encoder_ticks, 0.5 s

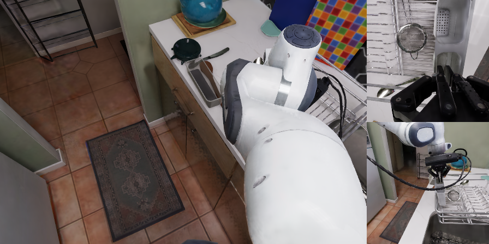R joints -11 1 -8 -116 0 131 -58, 586 -203 378, 20 -11 -97, -60 77 -21, 10. Camera 138 52 999, 53 1 -85, 0 -100 0
1926,2063,1952,728,2044,3543,1391,10

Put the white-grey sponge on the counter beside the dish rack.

1928,2023,1952,772,2035,3458,1397,0
